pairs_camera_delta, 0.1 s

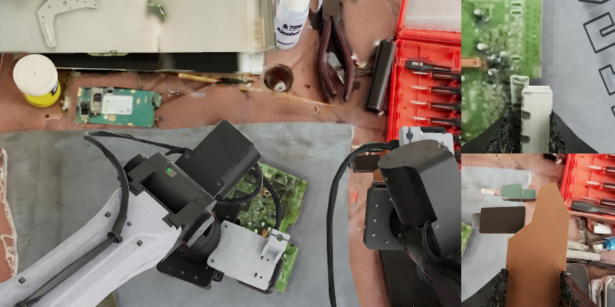R 188 52 802, -6 -21 98, 100 3 6, 37. L -14 127 836, 25 41 88, -37 88 -31, 25. Camera 872, 8 -29 -95

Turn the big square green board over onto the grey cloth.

R: rotation rx=+0.0 ry=-0.1 rz=+0.1 grip=-37 | L: position x=-15 y=-21 z=-41 rotation rx=+0.6 ry=+8.3 rz=-10.5 grip=-25
